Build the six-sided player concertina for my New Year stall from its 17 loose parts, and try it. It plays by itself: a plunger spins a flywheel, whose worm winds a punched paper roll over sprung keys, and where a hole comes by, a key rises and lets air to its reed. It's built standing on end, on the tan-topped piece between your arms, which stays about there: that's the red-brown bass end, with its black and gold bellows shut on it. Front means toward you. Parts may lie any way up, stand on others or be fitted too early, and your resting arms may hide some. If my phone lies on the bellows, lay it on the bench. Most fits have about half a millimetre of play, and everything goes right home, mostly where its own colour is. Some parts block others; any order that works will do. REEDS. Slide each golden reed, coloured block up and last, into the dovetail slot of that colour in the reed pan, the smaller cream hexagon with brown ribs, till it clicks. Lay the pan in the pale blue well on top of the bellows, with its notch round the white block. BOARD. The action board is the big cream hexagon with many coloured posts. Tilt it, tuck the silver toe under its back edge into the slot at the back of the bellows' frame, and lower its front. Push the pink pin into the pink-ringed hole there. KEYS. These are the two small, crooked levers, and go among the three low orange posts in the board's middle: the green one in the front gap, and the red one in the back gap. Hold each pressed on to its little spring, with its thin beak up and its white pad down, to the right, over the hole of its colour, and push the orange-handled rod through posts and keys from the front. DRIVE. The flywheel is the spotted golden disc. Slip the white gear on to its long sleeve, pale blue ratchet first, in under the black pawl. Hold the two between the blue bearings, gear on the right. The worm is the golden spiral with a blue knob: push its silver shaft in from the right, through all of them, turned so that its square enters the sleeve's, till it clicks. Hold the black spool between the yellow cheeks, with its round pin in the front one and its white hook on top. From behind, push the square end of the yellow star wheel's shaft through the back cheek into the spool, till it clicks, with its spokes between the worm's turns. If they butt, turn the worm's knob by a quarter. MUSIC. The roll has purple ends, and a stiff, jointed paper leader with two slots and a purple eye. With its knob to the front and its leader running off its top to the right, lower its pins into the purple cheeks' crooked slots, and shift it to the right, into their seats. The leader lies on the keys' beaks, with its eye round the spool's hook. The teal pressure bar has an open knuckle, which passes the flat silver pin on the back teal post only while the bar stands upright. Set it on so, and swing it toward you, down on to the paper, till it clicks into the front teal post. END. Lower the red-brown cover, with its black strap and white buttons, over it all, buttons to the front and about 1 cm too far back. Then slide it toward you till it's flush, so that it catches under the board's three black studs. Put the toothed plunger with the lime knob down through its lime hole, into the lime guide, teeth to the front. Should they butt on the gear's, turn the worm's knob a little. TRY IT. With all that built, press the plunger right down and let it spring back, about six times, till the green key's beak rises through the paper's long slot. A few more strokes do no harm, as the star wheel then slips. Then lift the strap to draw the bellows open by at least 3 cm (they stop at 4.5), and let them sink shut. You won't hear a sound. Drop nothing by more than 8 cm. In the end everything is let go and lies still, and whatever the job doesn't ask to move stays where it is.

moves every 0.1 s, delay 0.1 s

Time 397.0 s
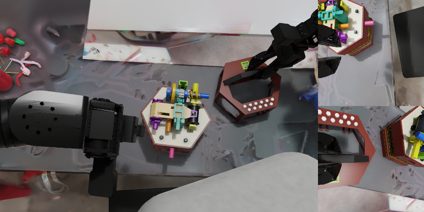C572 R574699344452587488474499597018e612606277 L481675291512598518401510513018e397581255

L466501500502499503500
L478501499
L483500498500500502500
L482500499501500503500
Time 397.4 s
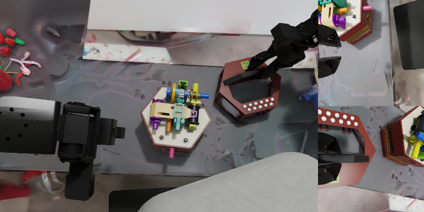C572 R574699344452587488474499597018e612606277 L470675290509598519401507512018e391581245

L482501501501500503500
L485501499
L488501500501500502500
L490501501
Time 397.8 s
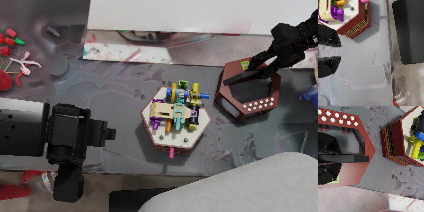C572 R574699344452587488474499597018e612606277 L464675290507598519401504512018e389581242

L492501500500500502500
L493500499
L493501500
L493501499500500501500
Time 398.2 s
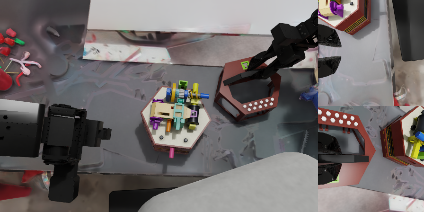C572 R574699344452587488474499597018e612606277 L461674290505598520401502512018e389581240

L494501500
L495501500
L497501500
hold
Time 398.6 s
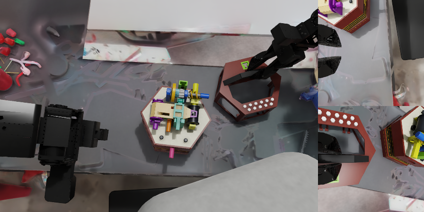C572 R574699344452587488474499597018e612605277 L459675289504598520401502512018e388581239

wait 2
R501495502500501500490e502497500
R502481509501504502490e509489498
R503461518503508505490e519478494
R506440527506513507490e528468489
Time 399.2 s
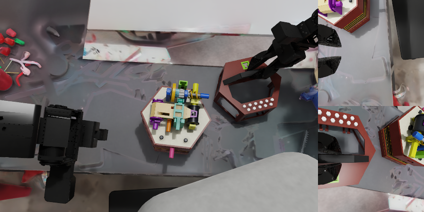C572 R573696345450586489478500598018e614603276 L459675289504598520401501512018e388581238

R506427525506514508490e533462483
R504422515504514509490e534461477
R501422506502515510490e532462472
R498427496501514511490e530467468
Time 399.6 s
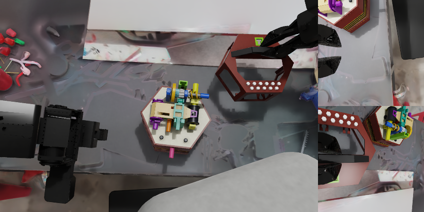C572 R575670352440580503499495600018e626590269 L459675289504598520401501512018e388581238

R496435489501511510490e526473466
R494446485500509509490e521480469
R494459485499506507490e515486475
R495473490500503505490e509492484
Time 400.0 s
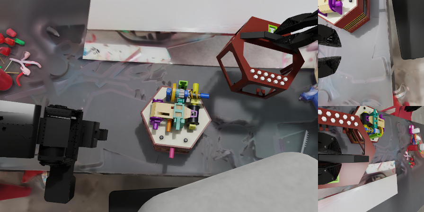C572 R574649346432572511515499599018e637581258 L459675289504598520401501512018e388581238

R498486497501502503490e504496492
R500493501
R501494502
R500493503
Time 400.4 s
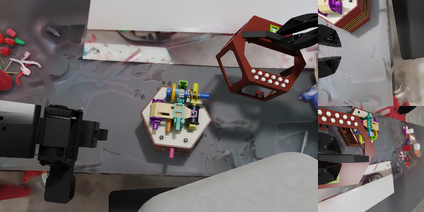C572 R573645344430570512517500599018e639579255 L459675289504598520401501512018e388581238

R500494503
R500496502
R500497501
R500497501
